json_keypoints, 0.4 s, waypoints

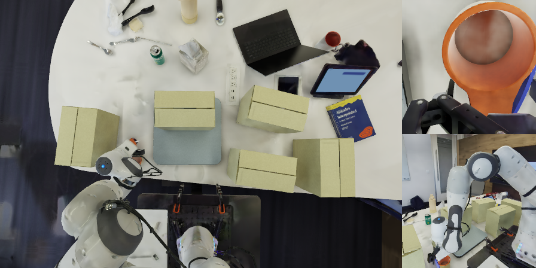R 399 361 28, 11 0 -99, -6 100 0, 88. Camera 451 8 1107, 4 -2 -100, 1 -100 2
{"arm": {"points": [385.7, 360.4, 147.3, 402.9, 307.2, 28.3, 396.1, 414.5, 27.9]}}

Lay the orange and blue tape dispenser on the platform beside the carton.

{"arm": {"points": [384.9, 361.3, 147.8, 402.3, 310.4, 28.8, 395.6, 413.4, 28.5]}}
